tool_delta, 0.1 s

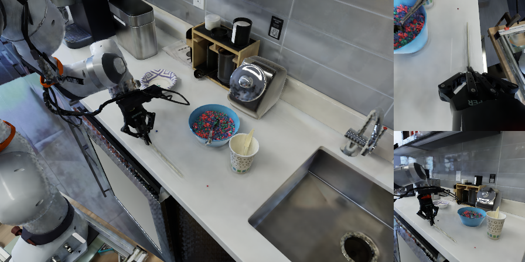R -169 721 605, 34 85 -40, -73 -3 -68, 5. Camera 741, 0 74 67, 100 0 0

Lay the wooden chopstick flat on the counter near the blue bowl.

R501499501503500501495
